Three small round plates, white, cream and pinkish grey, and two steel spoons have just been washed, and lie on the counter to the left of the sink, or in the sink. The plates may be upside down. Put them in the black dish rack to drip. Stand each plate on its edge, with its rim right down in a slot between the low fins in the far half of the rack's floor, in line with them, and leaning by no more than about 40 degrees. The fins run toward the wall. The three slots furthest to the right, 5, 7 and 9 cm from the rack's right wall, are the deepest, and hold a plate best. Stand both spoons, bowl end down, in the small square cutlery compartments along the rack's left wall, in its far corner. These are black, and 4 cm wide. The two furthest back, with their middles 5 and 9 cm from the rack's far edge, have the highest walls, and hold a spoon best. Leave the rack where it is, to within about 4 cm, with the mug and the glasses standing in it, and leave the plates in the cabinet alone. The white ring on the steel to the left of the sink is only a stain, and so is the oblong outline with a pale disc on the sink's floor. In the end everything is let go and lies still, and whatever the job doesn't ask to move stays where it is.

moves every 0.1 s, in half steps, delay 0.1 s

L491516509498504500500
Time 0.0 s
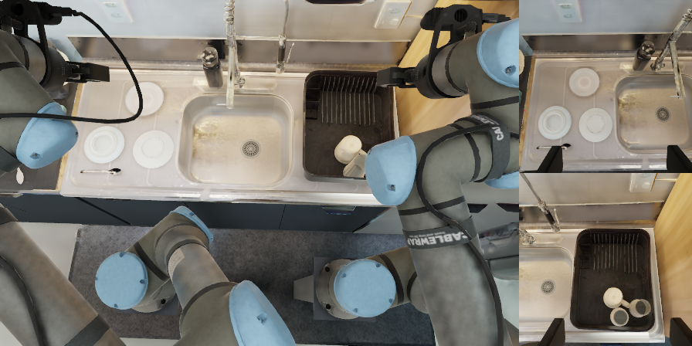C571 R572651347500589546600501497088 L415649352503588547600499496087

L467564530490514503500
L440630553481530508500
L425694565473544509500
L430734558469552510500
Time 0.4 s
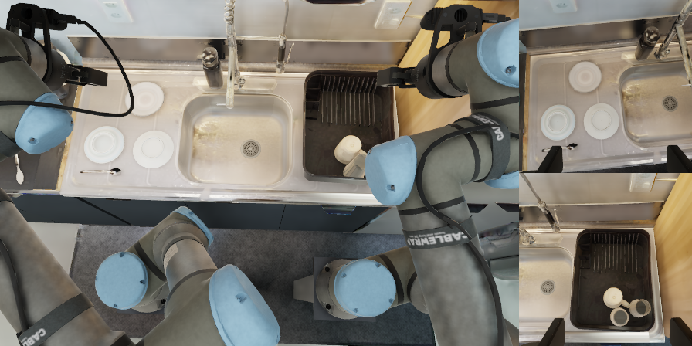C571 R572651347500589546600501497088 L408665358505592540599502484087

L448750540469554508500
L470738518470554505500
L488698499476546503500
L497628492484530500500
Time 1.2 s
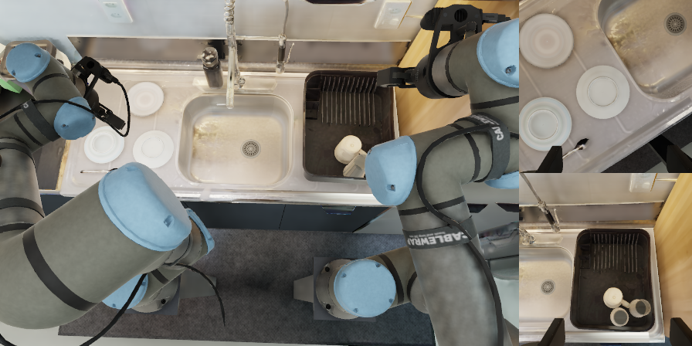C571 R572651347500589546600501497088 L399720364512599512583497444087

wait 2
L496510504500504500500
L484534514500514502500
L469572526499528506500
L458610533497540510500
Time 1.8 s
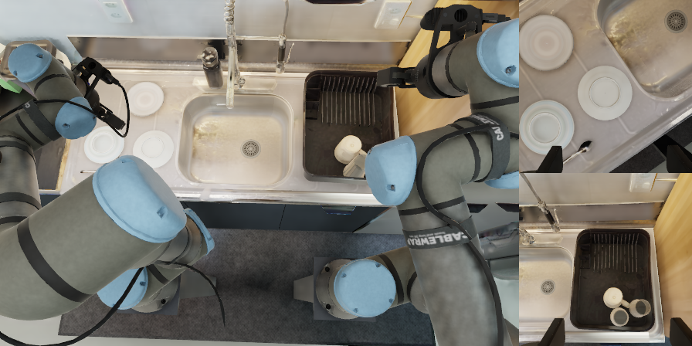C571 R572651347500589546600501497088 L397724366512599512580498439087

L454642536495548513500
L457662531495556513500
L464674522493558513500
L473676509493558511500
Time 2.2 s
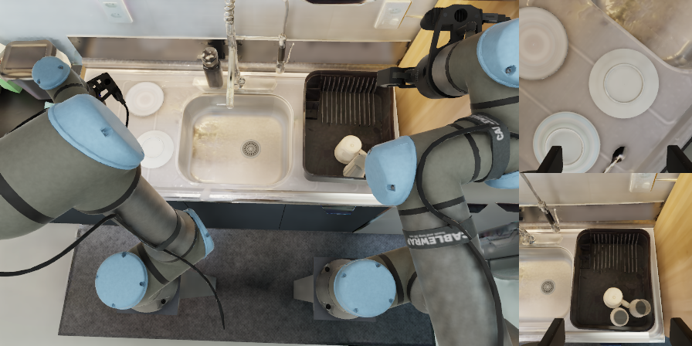C571 R572651347500589546600501497088 L389750372507600507557502418087

L482666498493554511500
L491644489493548509500
L496612486495538507500
L501570490496524504500
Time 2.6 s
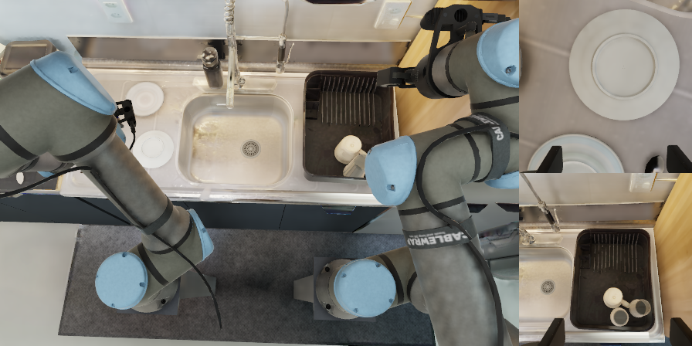C571 R572651347500589546600501497088 L385779372501600501527501404087

L501530494498510502500
L500506498
hold
hold
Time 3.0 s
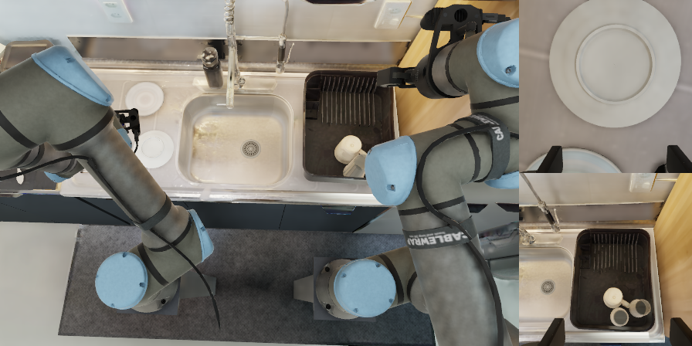C571 R572651347500589546600501497088 L385785370500600500519500402087

hold
L496510500500500500460
L492518499500500500460
L490522497500500500460
L489518495500500500460
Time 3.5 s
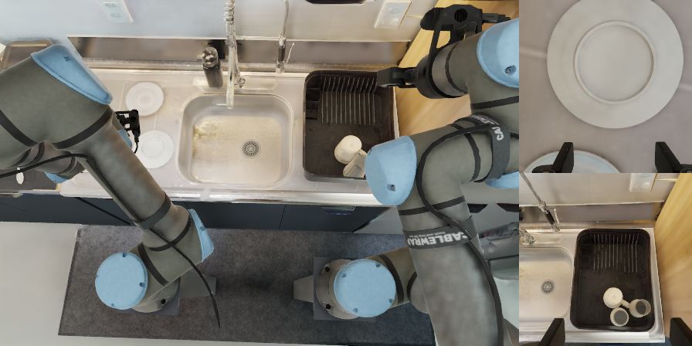C571 R572651347501589546600501497088 L385787370500600500519500402063

L492516497500500500460
L492516497500500500460
L494514499500500500465
L494512499500500500481
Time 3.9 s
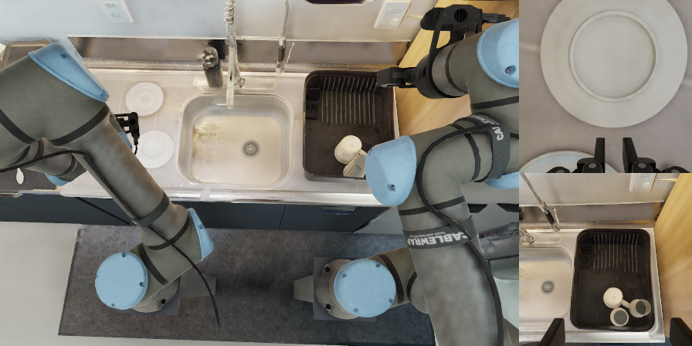C571 R572651347500589546600501497088 L383790369500600500519500402013

L496510500500500500492
L496510498
L496510498
L496510498
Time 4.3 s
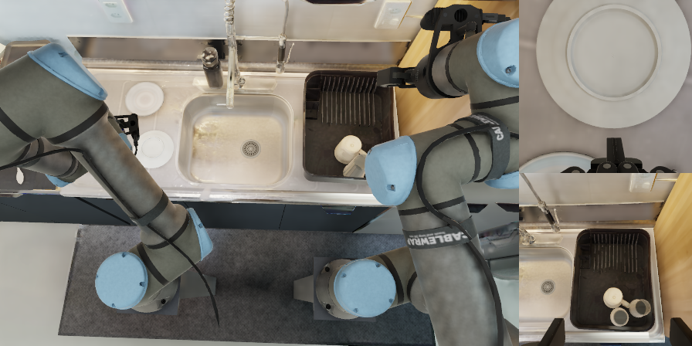C571 R572651347500589546600501497088 L383792369500600500519500402000

L498510500
L496508500
L496508500
L496506500
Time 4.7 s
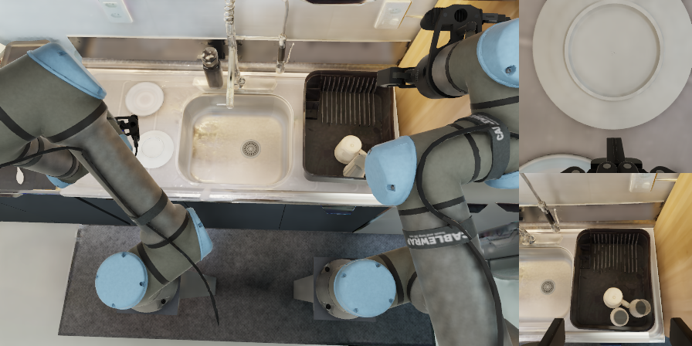C571 R572651347500589546600501497088 L382793369500600499519500402000

L498506500
L498506500
L498506498
L498506498
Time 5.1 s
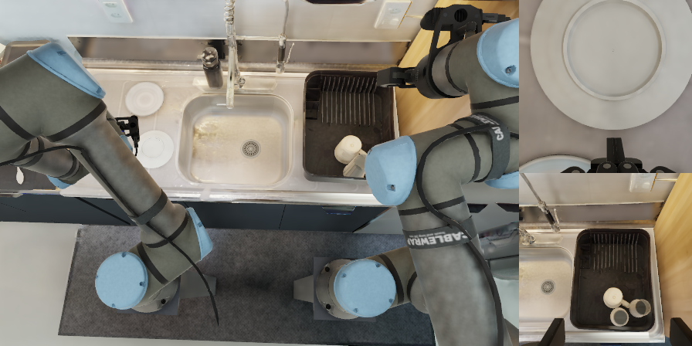C571 R572651347501589546600501497088 L382794369500600500519500402000

L496506500
L498506500
L498506500
L498504498
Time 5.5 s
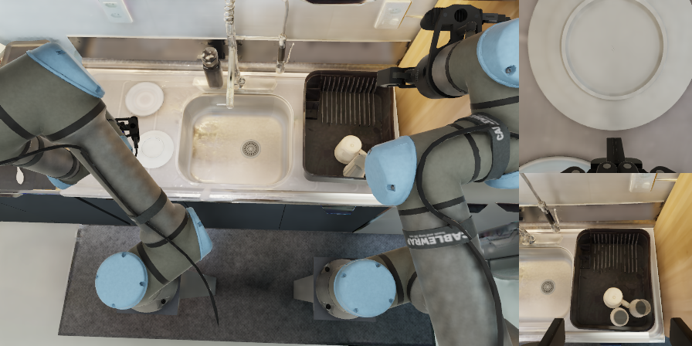C571 R572651347500589546600501497088 L382795369500600500519500402000

L498506498
L498504500
hold
hold
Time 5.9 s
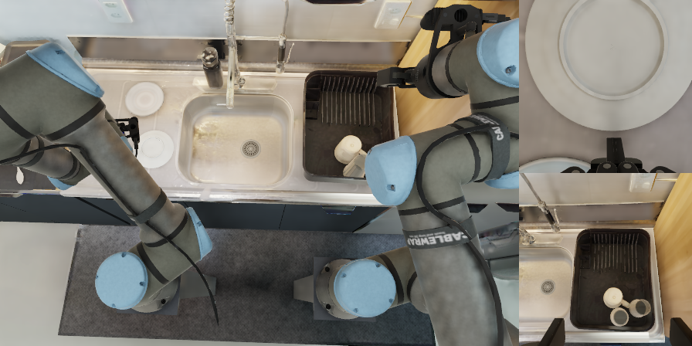C571 R572651347500589546600501497088 L382796369500600500519500402000

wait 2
L500502500
L500504500
L500506500
L500506500
L502506500
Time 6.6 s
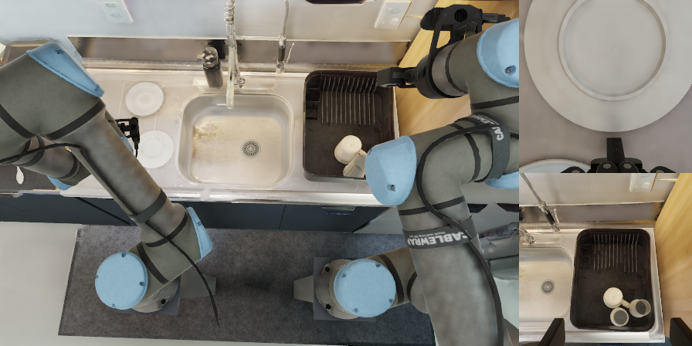C571 R572651347500589546600501497088 L381797369500600499519500402000

L502504500
L500504500
hold
hold
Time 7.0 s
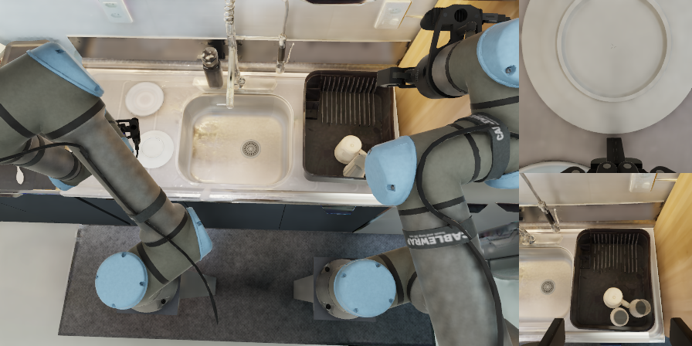C571 R572651347500589546600501497088 L382798369500600500519500402000

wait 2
L502500502
L504500502
L506500503
L506500503500502500500
L506500503
L506500501
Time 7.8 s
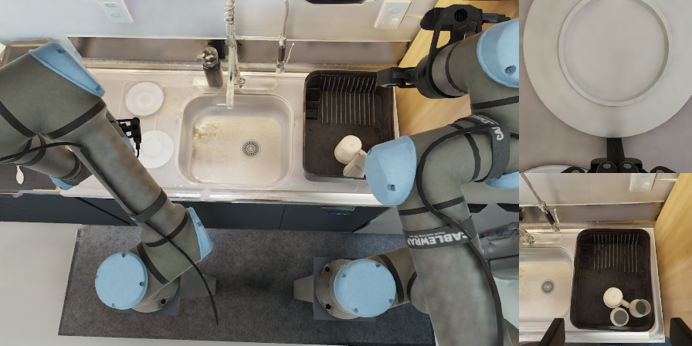C571 R572651347500589546600501497088 L382798369500600500519500402000

L506500501
L508500501500502500500
L508500501
L508500501
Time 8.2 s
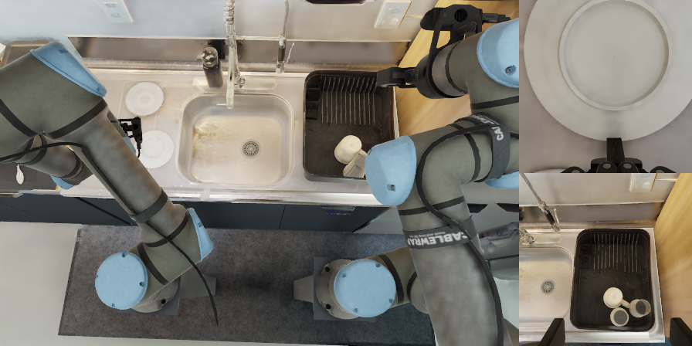C571 R572651347500589546600501497088 L383798370500600500518500402000

L508500501
L508500501500502498500
L510502501
L510502501500504498500
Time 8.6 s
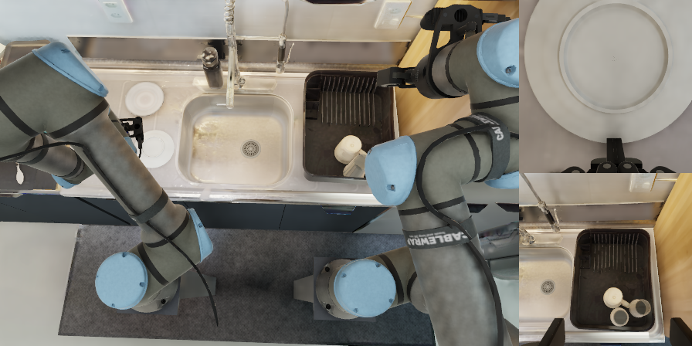C571 R572651347500589546600501497088 L384798370500600500517500402000

L512502501
L514502500
L516502502500504500500
L516502500
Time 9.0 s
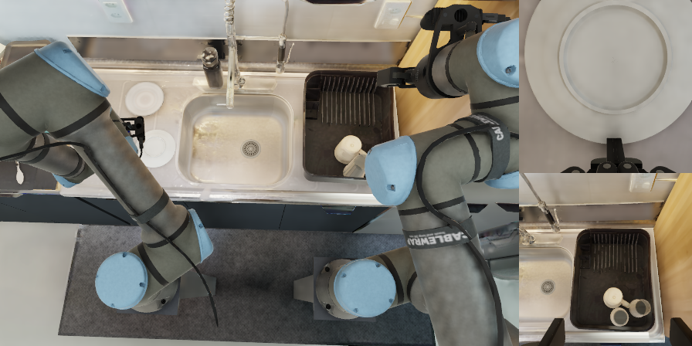C571 R572651347500589546600501497088 L386798371500600500516500401000

L516502500
L516502500498502500500
L520502500
L518502500498504498500
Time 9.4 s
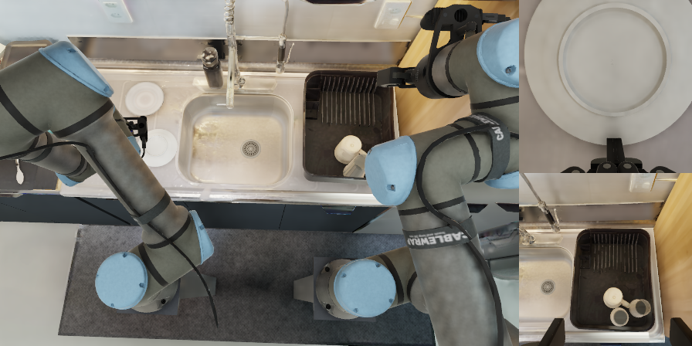C571 R572651347500589546600501497088 L387797372499600501514501401000

L500500500500500500500
L500500500
L483500494
L493500495
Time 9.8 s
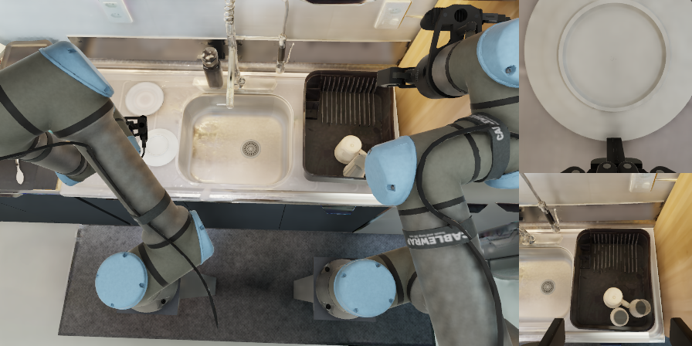C571 R572651347500589546600501497088 L387797372499600501514501401000

L493500495
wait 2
L500502496
L498502496498498502500
L496502496496496502500
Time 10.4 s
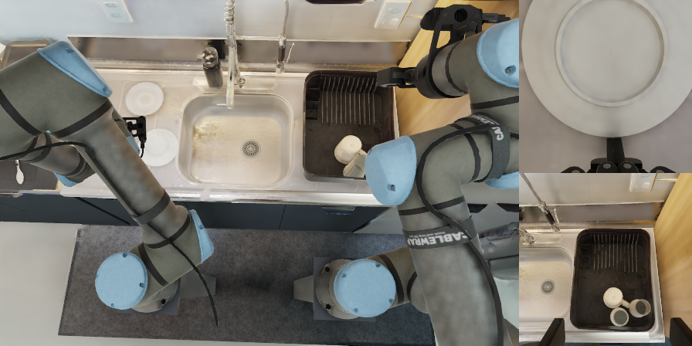C571 R572651347500589546600501497088 L386797371499600501514501401000

hold
L498502500
L500504502
L500504502
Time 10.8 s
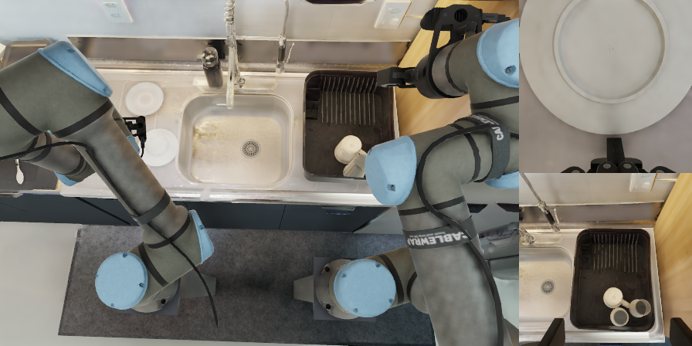C571 R572651347500589546600501497088 L386798371498600499516499401000

hold
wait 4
L502502500
L504502502
L504500502500502502500
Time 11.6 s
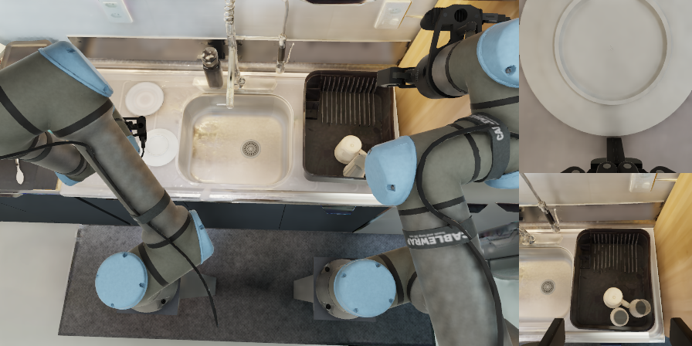C571 R572651347500589546600501497088 L386798371498600499516499401000

L506500501
L506500501
L508500499
L504500500
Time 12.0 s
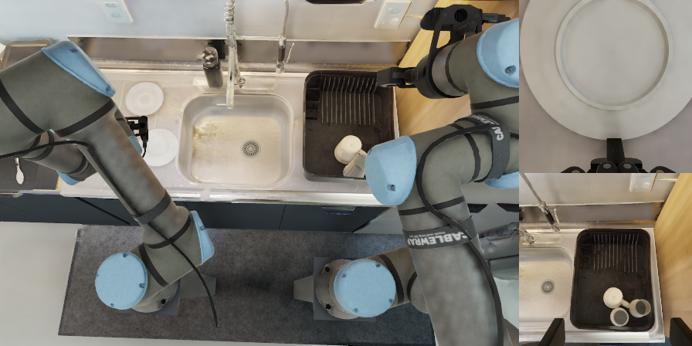C571 R572651347500589546600501497088 L387798372497600499515500401000

L504500500
L504500500500502498500
L504500500
L504500500
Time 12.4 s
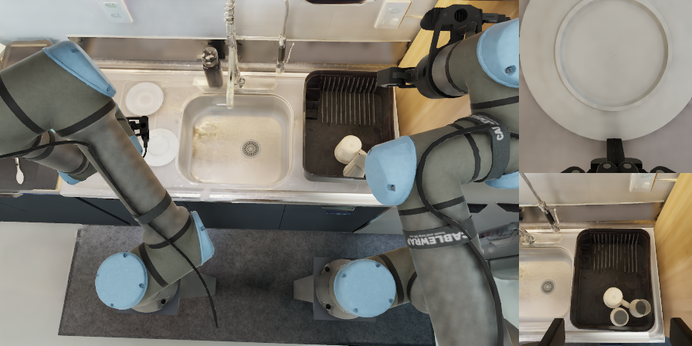C571 R572651347500589546600501497088 L388798372498600499514500401000

L504500502
hold
L504500502
L504500502500502500500
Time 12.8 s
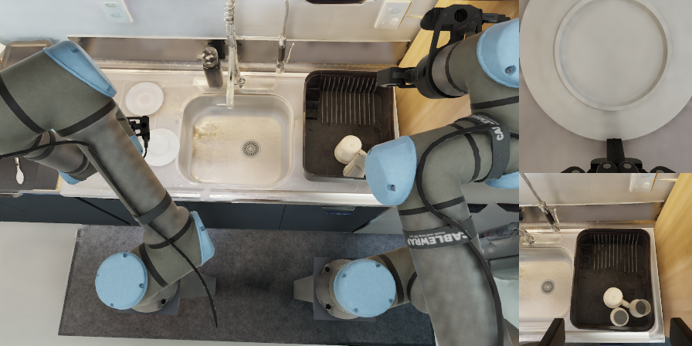C571 R572651347500589546600501497088 L388798372498600499514500401000

L504500502
L504500502
L504500502
hold
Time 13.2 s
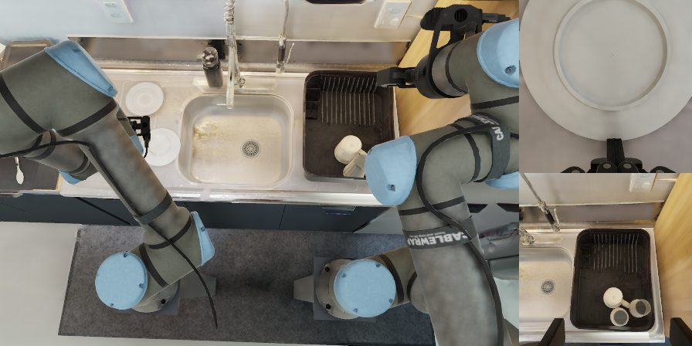C571 R572651347500589546600501497088 L389798372498600499513500401000

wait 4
L502500500
L506500501500502500500
L508500501
L508500501500504500500
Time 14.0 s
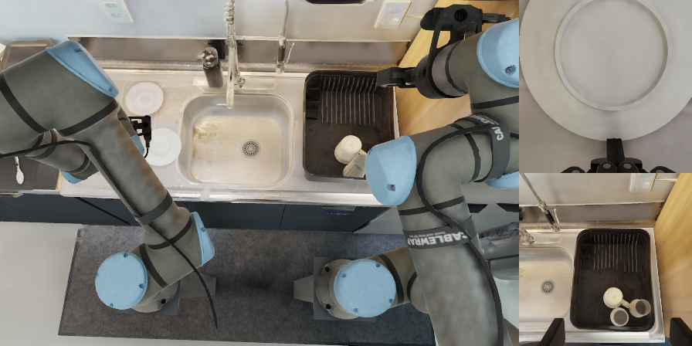C571 R572651347500589546600501497088 L390798372498600499513500401000

L508500501
L508500501
L510500501
L508500501500502500500
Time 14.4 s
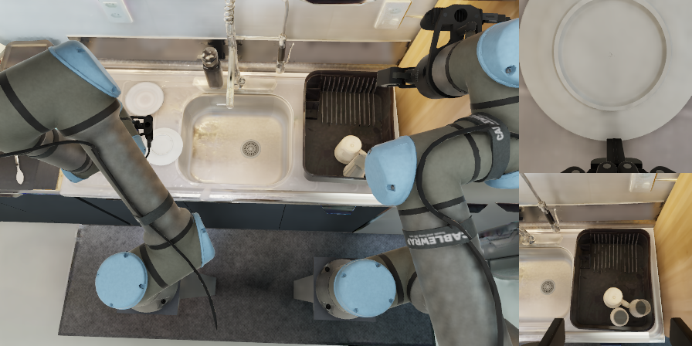C571 R572651347500589546600501497088 L391798373498600499511500401000

L510500501
L508500501
L510500501500502500500
L508500501
